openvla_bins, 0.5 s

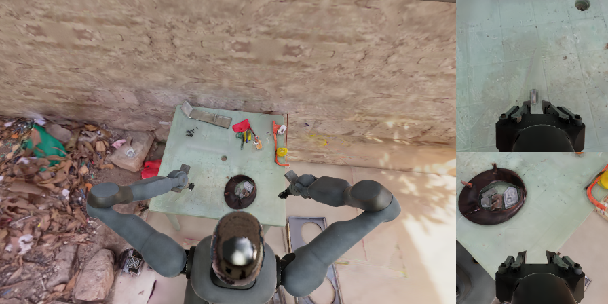R 302 239 1378, -17 31 93, 80 -51 32, 39. L -229 213 1470, 5 28 96, 96 24 -12, 22. Camera 1430, 2 -51 -86

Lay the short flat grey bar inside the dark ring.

128 128 128 128 128 128 94 126 129 134 129 127 127 52
